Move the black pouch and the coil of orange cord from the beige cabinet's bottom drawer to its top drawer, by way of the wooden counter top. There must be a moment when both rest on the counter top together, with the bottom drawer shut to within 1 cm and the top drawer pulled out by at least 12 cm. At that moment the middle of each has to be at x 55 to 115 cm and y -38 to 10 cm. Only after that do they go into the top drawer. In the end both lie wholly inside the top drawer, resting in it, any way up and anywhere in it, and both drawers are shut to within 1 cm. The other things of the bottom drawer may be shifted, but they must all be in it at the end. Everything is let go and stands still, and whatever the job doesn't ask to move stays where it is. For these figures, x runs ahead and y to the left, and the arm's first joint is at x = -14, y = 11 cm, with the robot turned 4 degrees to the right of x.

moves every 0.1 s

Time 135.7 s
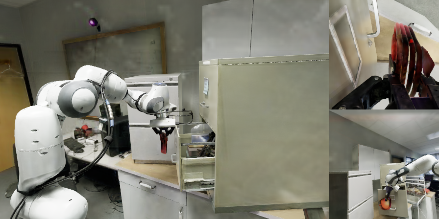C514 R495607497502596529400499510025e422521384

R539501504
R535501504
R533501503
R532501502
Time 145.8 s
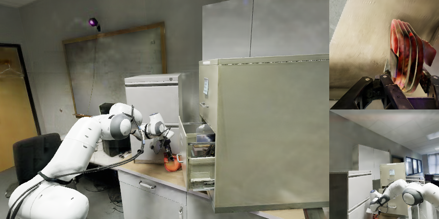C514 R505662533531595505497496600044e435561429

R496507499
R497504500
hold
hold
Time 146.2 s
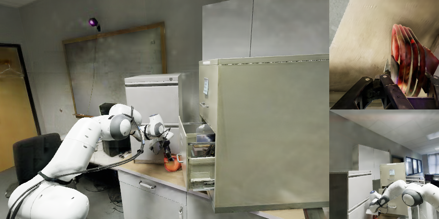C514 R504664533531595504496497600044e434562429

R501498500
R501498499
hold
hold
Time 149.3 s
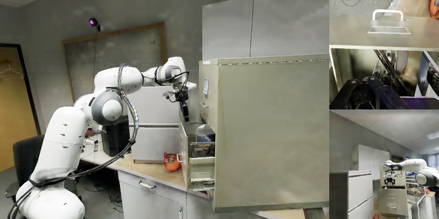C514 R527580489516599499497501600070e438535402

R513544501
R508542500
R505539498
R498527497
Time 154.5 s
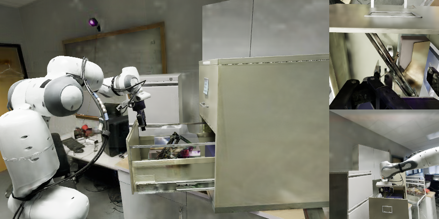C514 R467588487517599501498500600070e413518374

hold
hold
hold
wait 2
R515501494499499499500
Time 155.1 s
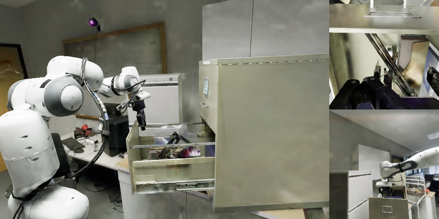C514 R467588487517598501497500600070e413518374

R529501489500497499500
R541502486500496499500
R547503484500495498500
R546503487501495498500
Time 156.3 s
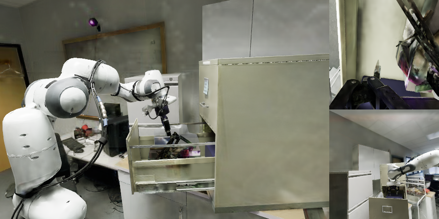C514 R501594475520598501484503599070e419519377

R522532509502494503500
R523537509502494503500
R522536509502495503500
R520533510502495503500
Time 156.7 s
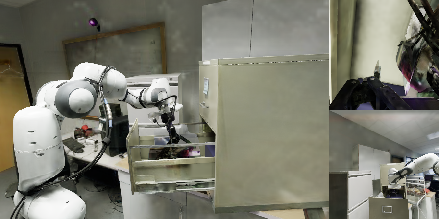C514 R507605476517599501478503598070e423521382

R517527509503496502500
R514521509503496502500
R512516509503497501500
R510512508503498501500
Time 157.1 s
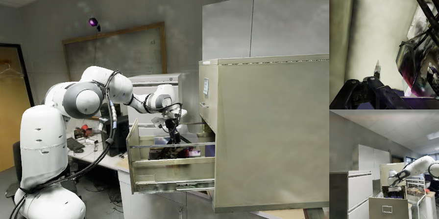C514 R511612477515599501475503597070e426523386

R509509508503498501500
R508508507503499501500
R508508507503499501500
R508508507503499500500
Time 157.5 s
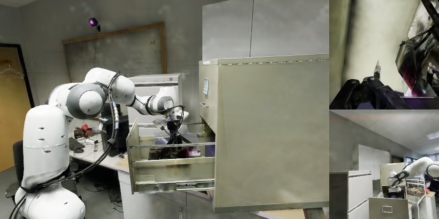C514 R513615477514599501474503596070e427524388

R508508507503499500500
R506506506503499500500
R505503506
R504501505
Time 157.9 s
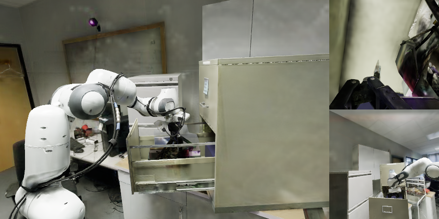C514 R514617478514599501473503596070e428524389

R503500505
R502500505
R502500505
R502500503
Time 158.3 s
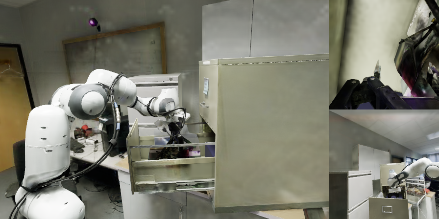C514 R515617478514599503473501596070e428524389

R500500502
hold
R498501501
R498501501
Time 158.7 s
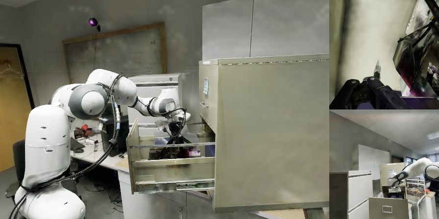C514 R515616479514599504472500596070e428524389

hold
hold
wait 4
R500510499498501500500
R501519499497503500500
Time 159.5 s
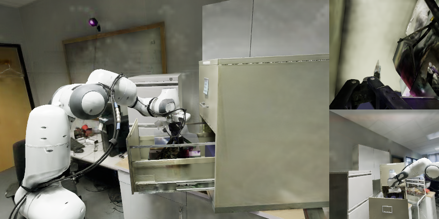C514 R515618479514599503472501596070e429525389

R502527500496503500500
R504532501497503500500
R506533501498503499500
R507532500499502499500
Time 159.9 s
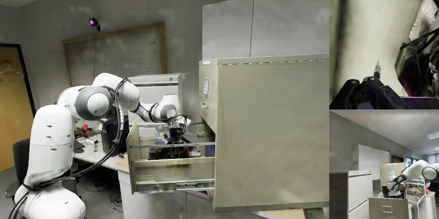C514 R515627479513599501473503596070e431527393

R508529499
R510526498
R509522499
R509518499
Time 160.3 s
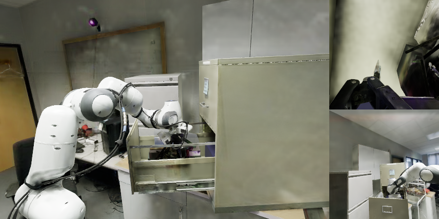C514 R518635479514599500474503596070e433529396

R506511499
R505505498
R505503500500501500460
R505503501500501500460
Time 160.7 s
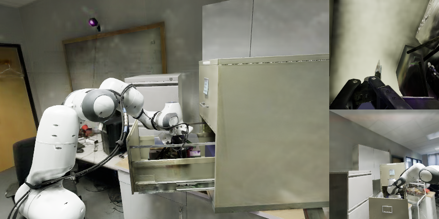C514 R518636479514599500474503597063e433530397

R506503502499501500460
R507502503499501500460
R508502504499501500460
R509501505499501500463
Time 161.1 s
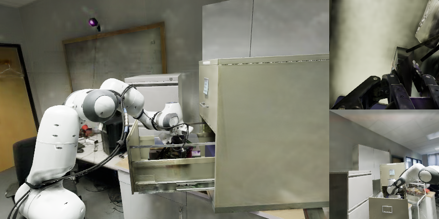C514 R519636480514599501474503597024e434530397

R509501506499501500472
R509502505499501501480
R508502504499501501480
R507502503499501501480
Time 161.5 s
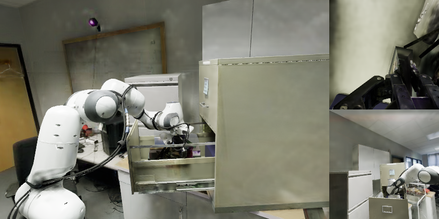C514 R520636481515599501474503597020e434531398

R506491499
R506479495
R504458491
R502439488
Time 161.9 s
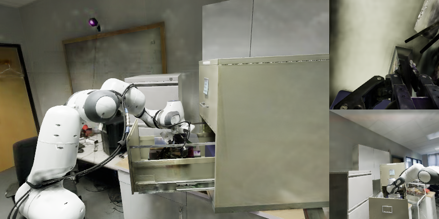C514 R522633481515599500475503597020e434530397

R494423487501500500490
R488414487
R483412486501499498490
R480414486501499498490
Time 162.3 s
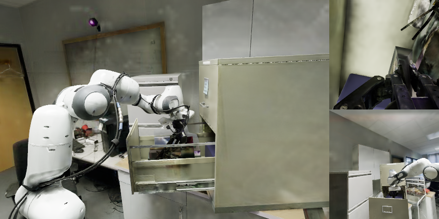C514 R520610479515599504475500597020e430525390

R480416487500499497490
R480418488500499497490
R483418492500495495490
R486418496500492493490
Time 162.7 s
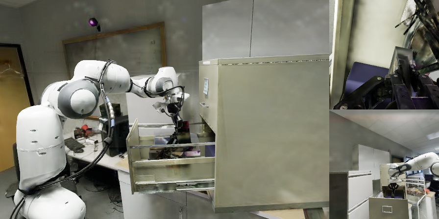C514 R515587478518598508472497596019e424521382

R488418499500490492490
R489418500499488491490
R493441498498492493490
R497464496498495496490
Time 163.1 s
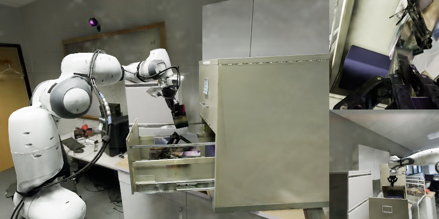C514 R511566479523596513462497593019e421520378

R500484495497498497490
R502493494497499498490
R502495494497500498490
R502495494497500499490
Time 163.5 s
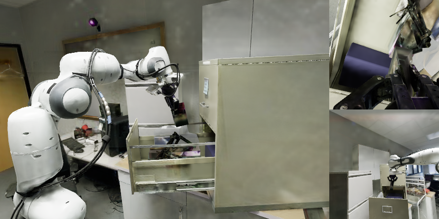C514 R511565479524596512461498592019e421520378

R501495496
R501495497
R502495499
R502498500
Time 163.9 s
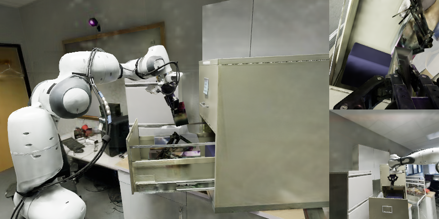C514 R511563478524596511461500592019e421520378

hold
hold
hold
hold
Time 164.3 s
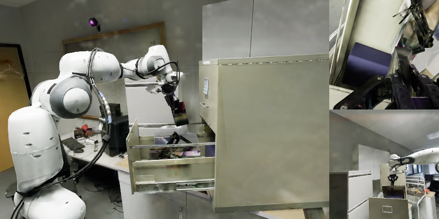C514 R511563478524596510461500592019e421520378

hold
hold
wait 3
R485496503500497500490
R471492506501493500490
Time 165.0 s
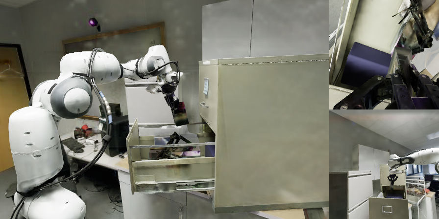C514 R510563479524596511460500592019e421520379

R458488508502490500490
R464489504502492500490
R460490500502492500490
R456492498502491500490
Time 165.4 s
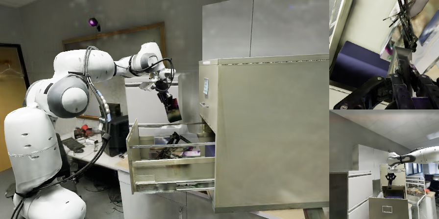C514 R501559483524596514452499588019e419519377

R450493499502489501490
R456496498502491501490
R454496497502491501490
R453497497503490501490
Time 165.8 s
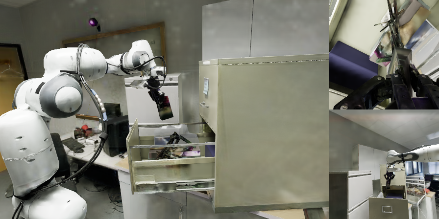C514 R490556485523596517444499583019e415518373

R448497499503488501490
R456498498503490501490
R454499498504490501490
R453500499504489501490
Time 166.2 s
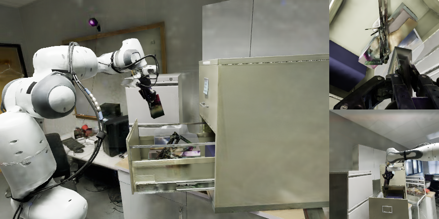C514 R478554486522595520435499576019e412517368

R448500500504488502490
R457500500505490501490
R456502501505490501490
R455503501505489501490
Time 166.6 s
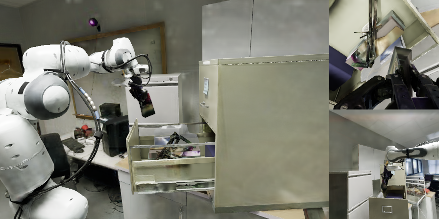C514 R465552488520595524428498569019e409517364

R450505502505487501490
R458505501505489501490
R457508500505489501490
R456511500504488501490
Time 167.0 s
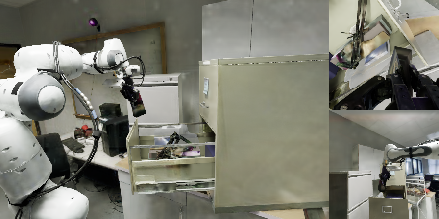C514 R453553490517595527420497560019e407517360

R456513500504488502490
R456516501504488502490
R459519501504488502490
R467519499503490501490
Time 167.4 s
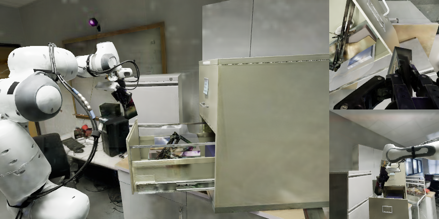C514 R441556492513595529413497550019e406517358

R473518498503492501490
R480515497503494502490
R483513497503495502490
R485512496503496502490
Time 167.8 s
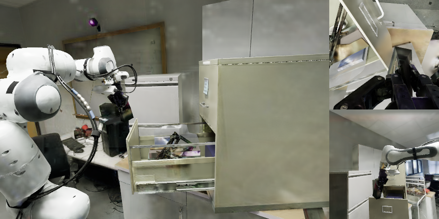C514 R436560493512595529410497544019e405517357

R485512497503496502490
R485513497503496502490
R485514497503496502490
R484518497503495502490
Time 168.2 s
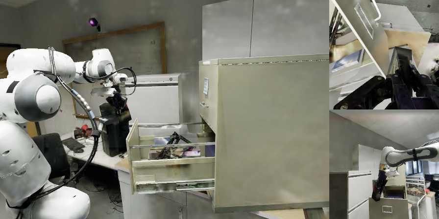C514 R433563493511595529409498540019e405517357

R482521497502494502490
R479529498502493502490
R478535498501492501490
R478542499501491501490
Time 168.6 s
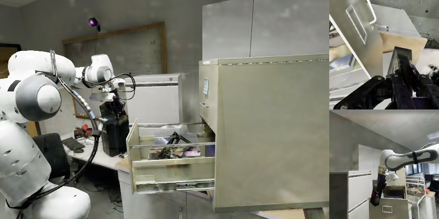C514 R429571494509595529406499534019e405517357

R479546499500491501490
R483538499501493502490
R486540500500493502490
R487542501500492502490
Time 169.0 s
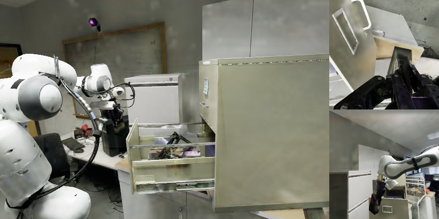C514 R425582494507596527403500526019e405517358

R489540501500493502490
R491544501500493502490
R493547500500493502490
R494544500500493502490
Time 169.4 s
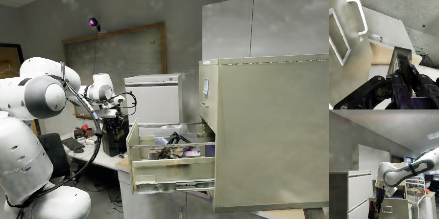C514 R423594495506597524402501518019e406517361

R501544499500494502490
R507543499500494501490
R518532499501496502490
R527521498502498502490
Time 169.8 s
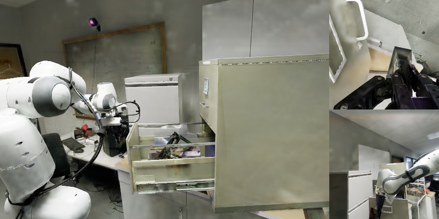C514 R426606496505597522401502512018e407517365

R526510498503500502490
R521504498503500502490
R514502498503500502490
R511501499503500502490
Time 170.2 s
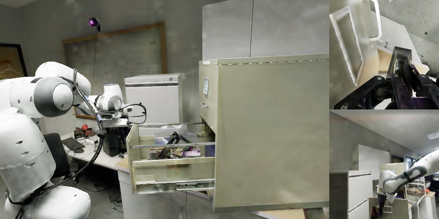C514 R434607495504597522401502511018e408517367

R512501500503501502490
R517501500503501502490
R531501500503501502490
R545501500502502501490
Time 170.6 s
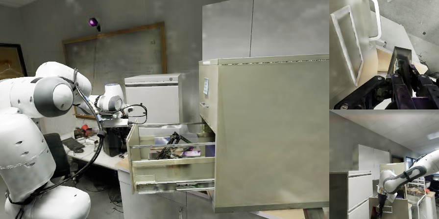C514 R434607495503597522400501510018e409517367

R560502501502502501490
R571502501502503500490
R577502501502503500490
R580502501502503500490
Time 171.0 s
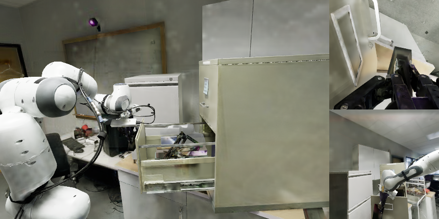C514 R446607496502597523400500509018e411517369

R578502501501503500490
R576502501
R562503501
R560503501
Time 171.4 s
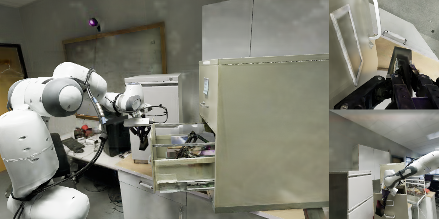C514 R462607496503597523401501510018e414518374

R559503501
R562502501
R555502501
R559503501
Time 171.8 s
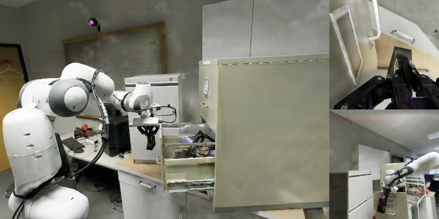C514 R474607496502597523401500510018e417519378

R562503501
R566503501
R558503501
R561503501
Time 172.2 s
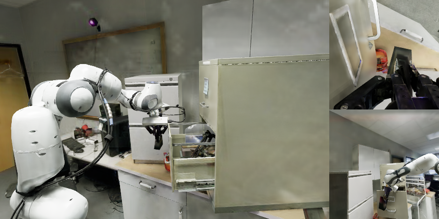C514 R486607497502597523400500510018e421521383

R563503501
R566503501
R556503501
R557504502502502499490
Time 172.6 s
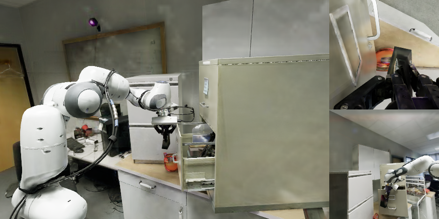C514 R498607497502597523400499510018e425523388

R555504502
R546503501
R528503500
R512502499
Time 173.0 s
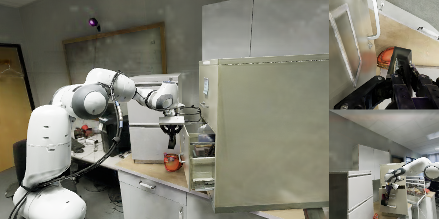C514 R506607497502597523400499510018e428525391

R502502499
R496501499
R492500499
R489500499
R486500498
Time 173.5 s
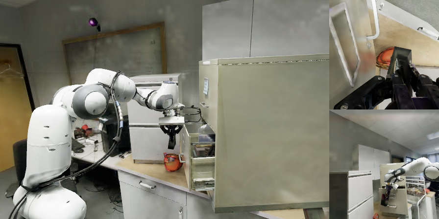C514 R505608498502597523400499509018e428525392

R485500497
R484500496501503499490
R484499495501503499490
R486498494502504499490
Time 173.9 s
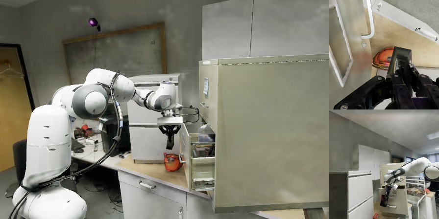C514 R503609499501597522400499508018e427525392

R488497493502504499490
R491497492502504499490
R492497493502504499490
R493497493502504499490
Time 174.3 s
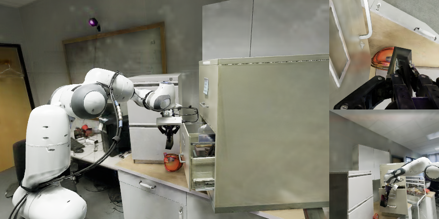C514 R502608499501597523400499509018e427525391

R493498494502504499490
R493499493501503499490
R494502493
R496503494
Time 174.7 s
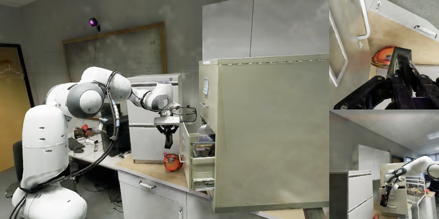C514 R500607497503597524401500512018e425523388

R499503497
R502503499
R503501501
R503500502
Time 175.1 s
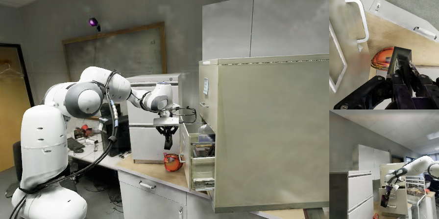C514 R499608496503597524401500512018e425523387

R502500502
R502500502
R502500503
R502500502
R502500502
R502500502
R502500502
R498503501499506500490
R493506500498513500490
R488510500498520499490
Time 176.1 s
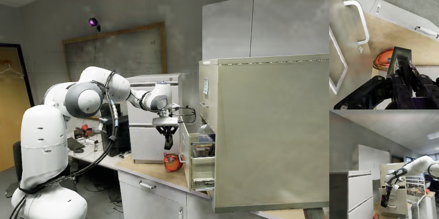C514 R499608497505597523402501519018e424523388

R484514499498524499490
R481518497498526499490
R481520494498527500490
R483521494499527500490
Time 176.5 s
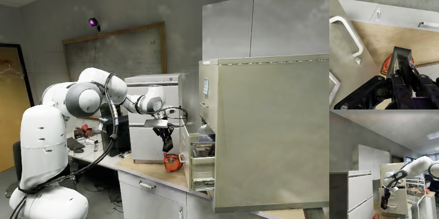C514 R495613498512598518410503543018e423523389

R485522495499527500490
R487526497500527500490
R488529500500527500490
R491535503499527500490
